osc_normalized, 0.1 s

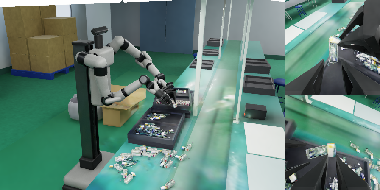R 531 -30 199, 76 9 -65, 28 -94 21, 18. L 522 34 193, 52 -71 -47, -83 -54 -11, 38. Camera 920 -1652 875, -32 88 -34, 94 35 0

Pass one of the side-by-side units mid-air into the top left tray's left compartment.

[-0.001, 0.003, 0.000, 0.000, 0.000, 0.000, 0.87, 0.009, -0.015, -0.015, 0.000, 0.000, 0.000, 0.14]
